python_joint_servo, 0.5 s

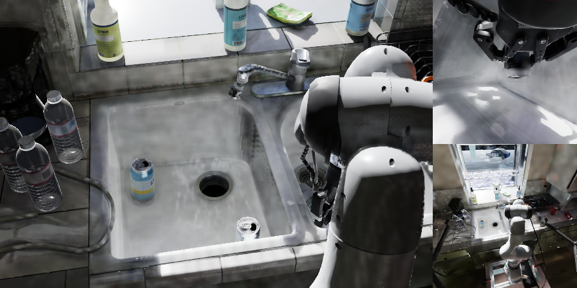R joints -13 23 -9 -125 11 127 -56, 431 -153 -127, -29 24 -92, 37 -86 -34, 56. Camera -261 239 890, 70 -12 -71, -17 -99 0
arm.servo_j([-0.235, 0.404, -0.156, -2.179, 0.200, 2.219, -0.978])
arm.gripper.move(0.056)

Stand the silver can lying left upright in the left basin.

arm.servo_j([-0.240, 0.320, -0.184, -2.167, 0.169, 2.122, -0.979])
